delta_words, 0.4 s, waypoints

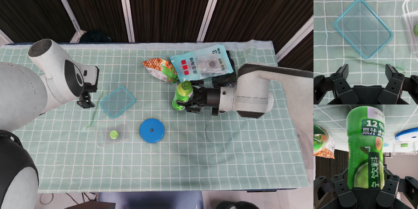R 109 737 331, -95 25 18, -19 1 -98, 56. L -254 761 333, 16 99 0, -1 0 -100, 70. Camera 842, 2 93 37, 100 -2 0

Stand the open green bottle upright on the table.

R left 1 down 5 near 3 tipnear 1 close 34 L near 1 tipaway 0 close 1
